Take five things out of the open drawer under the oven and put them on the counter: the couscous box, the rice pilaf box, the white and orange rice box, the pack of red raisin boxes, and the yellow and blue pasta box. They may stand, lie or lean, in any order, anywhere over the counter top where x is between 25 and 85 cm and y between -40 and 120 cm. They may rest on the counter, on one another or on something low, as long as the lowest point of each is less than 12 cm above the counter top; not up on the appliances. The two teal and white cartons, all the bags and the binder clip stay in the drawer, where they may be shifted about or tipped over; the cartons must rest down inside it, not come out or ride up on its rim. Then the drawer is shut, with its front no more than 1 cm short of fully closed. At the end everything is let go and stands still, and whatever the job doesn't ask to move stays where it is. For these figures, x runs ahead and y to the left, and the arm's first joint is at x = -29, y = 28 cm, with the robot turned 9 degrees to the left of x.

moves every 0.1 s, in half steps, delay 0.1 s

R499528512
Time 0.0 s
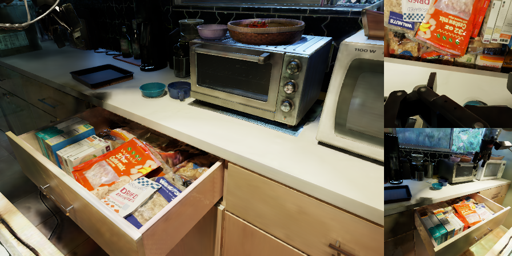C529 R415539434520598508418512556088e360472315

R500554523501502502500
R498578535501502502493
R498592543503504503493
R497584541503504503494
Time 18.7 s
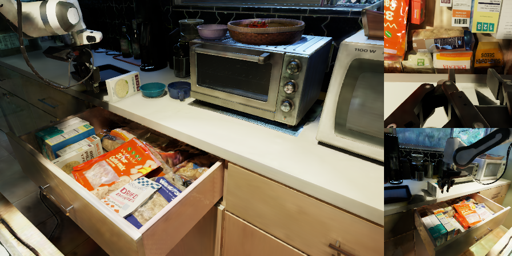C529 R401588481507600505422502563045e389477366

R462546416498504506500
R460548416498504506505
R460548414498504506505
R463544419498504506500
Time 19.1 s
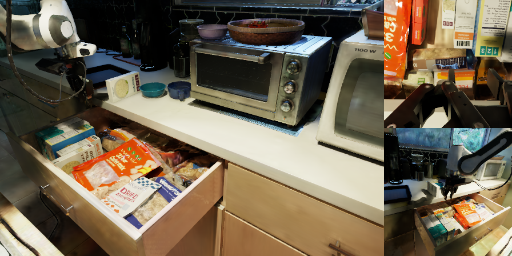C529 R396597472505600503422502563048e388475364

R462546416499504504500
R462548416499504504500
R463544420501504504500
R461546420501504504500
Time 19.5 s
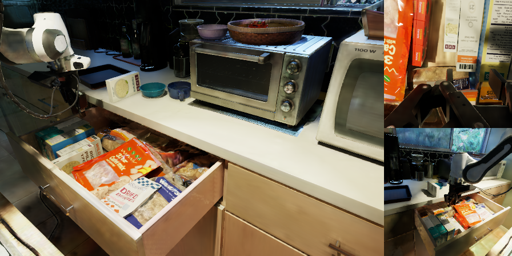C529 R390606463503600501422502562050e386474363

R459546417499506504500
R462542422499506504500
R465538425499506504500
R469532433
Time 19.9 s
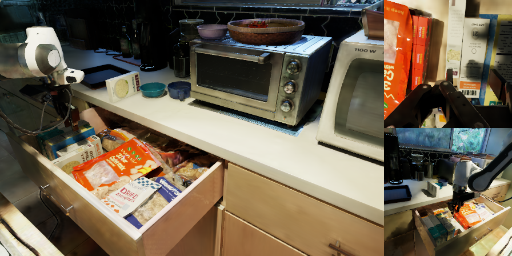C529 R385614454502600500422501562050e386474362

R475526441
R480522448
R483514458499504502500
R488510463
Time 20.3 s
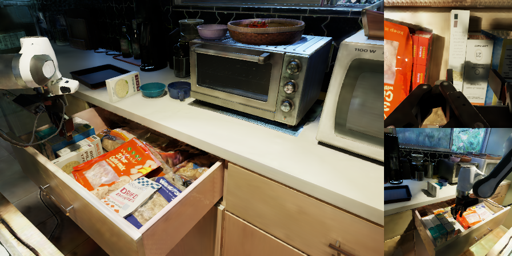C529 R381620448500600499422501563050e385474362

R490506468
R490506470
R490508470
R490508470
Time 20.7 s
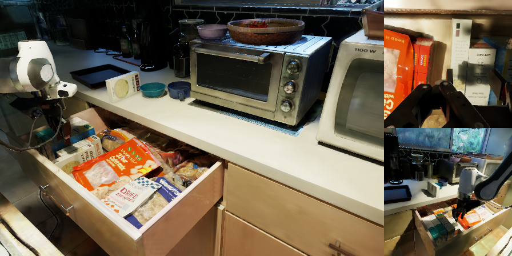C529 R380622445500600499422501563050e385474362

R490508470
R493506475
R496502478
R499500483
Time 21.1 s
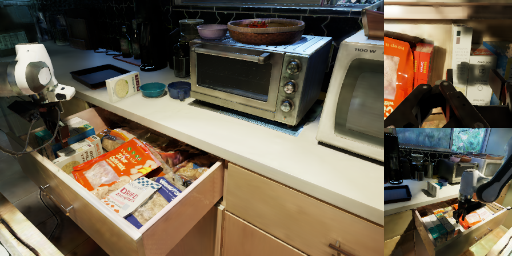C529 R378624443500600499422501563050e385474362

R500498485
R500498485
R500498485
R500496485
R501494490
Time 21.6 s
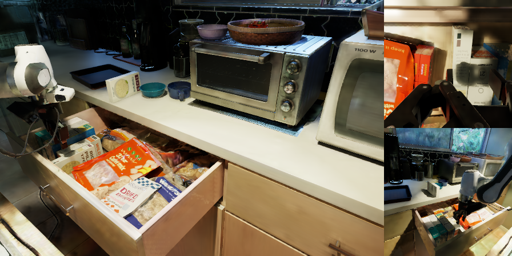C529 R378624442499600499423500564050e385474362

R502492494
R501492496
R501494498
hold
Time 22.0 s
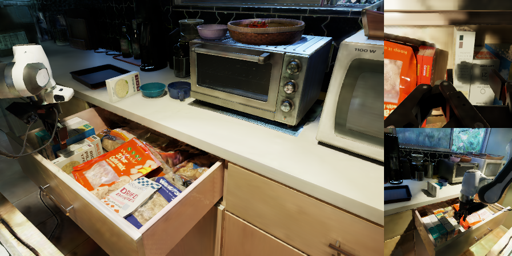C529 R378624441500600499423501564050e384474361

hold
hold
hold
hold
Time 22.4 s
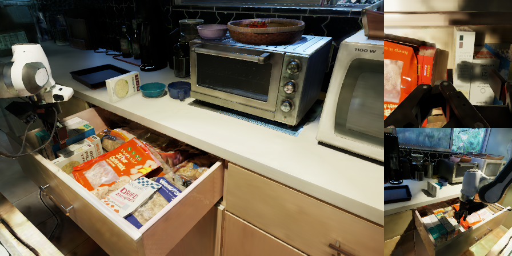C529 R378623441500600500423500564050e384473360

R486516492
R474530482
R470548481
R470562483
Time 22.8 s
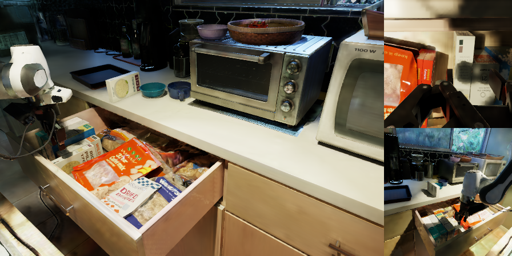C529 R376624440500600499424500564050e384474361

R482566491
R493566496
R502562501
R505558504
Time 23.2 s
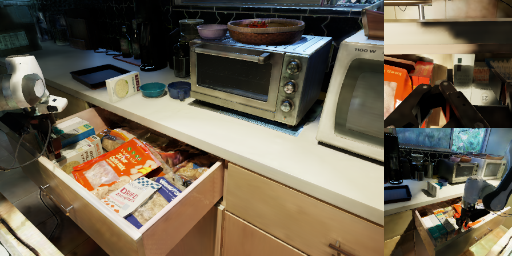C529 R373631437500600499423500564050e385476365

R511546497
R517534492
R515536498
R513540504
